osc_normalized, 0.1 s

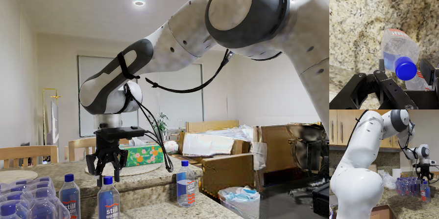R 656 56 166, 0 -1 -100, 0 100 -1, 56. Camera 25 405 381, 72 -70 2, -69 -72 -3

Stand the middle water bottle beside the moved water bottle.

[0.000, 0.000, 0.000, 0.000, 0.000, 0.000, -0.29]
